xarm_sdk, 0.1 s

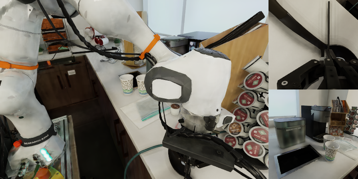R 429 -394 43, -9 -6 -99, -58 82 0, 2. Camera 201 -567 468, 34 80 -49, 90 -43 -7
arm.set_servo_cartesian([428.9, -394.2, 43.0, 179.9, -6.3, -144.7])
arm.set_gripper_position(22)

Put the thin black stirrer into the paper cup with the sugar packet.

arm.set_servo_cartesian([425.6, -375.7, 95.9, 179.5, -7.1, -144.8])
arm.set_gripper_position(3)
